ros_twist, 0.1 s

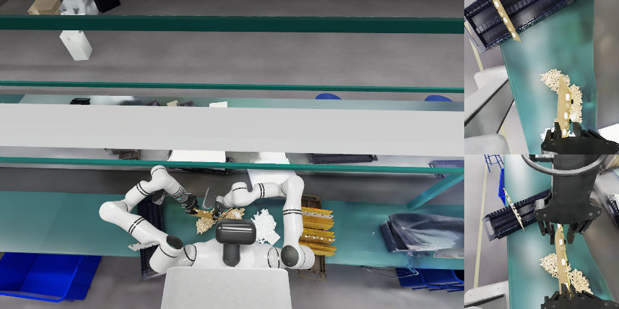R 229 100 251, 6 39 -92, 99 -17 -1, 7. L 237 188 283, -5 -31 -95, 99 -16 0, 28. Camera -167 -16 1355, 56 3 -82, 4 -100 -1

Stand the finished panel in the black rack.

right_twist: {linear: {x: -0.006, y: 0.028, z: 0.004}, angular: {x: 0.00, y: 0.00, z: 0.00}}
right_gripper: {position: 0.000}
left_twist: {linear: {x: 0.000, y: 0.000, z: 0.000}, angular: {x: 0.00, y: 0.00, z: 0.00}}
left_gripper: {position: 0.026}
